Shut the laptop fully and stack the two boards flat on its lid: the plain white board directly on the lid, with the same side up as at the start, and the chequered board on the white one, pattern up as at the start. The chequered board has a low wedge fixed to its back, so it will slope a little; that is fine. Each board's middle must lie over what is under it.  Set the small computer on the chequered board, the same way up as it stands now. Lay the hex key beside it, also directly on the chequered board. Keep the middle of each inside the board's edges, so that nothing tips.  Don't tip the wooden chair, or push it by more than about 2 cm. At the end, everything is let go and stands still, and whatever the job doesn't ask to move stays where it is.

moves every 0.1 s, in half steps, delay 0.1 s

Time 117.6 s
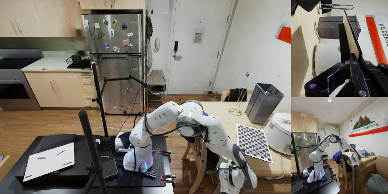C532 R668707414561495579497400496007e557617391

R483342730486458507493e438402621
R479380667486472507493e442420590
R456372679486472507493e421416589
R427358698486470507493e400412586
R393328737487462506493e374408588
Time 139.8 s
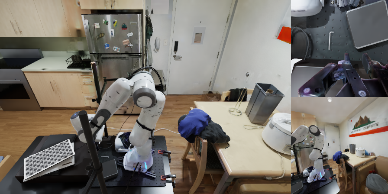C532 R417723415519598501506500400030e500587405

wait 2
R504524516498502501500
R508546534499504503500
R510568551498506505494
R508584561499508507494
R506584557497508508500e424500536
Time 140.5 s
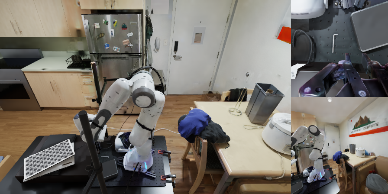C532 R420729421517598502503501400024e497587407

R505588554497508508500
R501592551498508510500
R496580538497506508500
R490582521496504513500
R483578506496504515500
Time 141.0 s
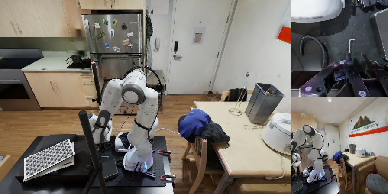C532 R422743432511599502501502400024e486588415

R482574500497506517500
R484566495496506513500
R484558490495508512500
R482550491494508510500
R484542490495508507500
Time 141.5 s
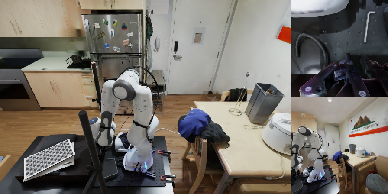C532 R421752433505600502502502400024e477590423

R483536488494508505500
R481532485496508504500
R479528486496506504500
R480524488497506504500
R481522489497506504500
